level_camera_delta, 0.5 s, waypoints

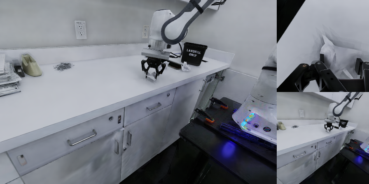R 109 309 739, 0 100 1, -97 0 22, 52. Camera 327, 5 49 87, 99 -10 0

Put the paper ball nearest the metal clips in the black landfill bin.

R513398513500500500460
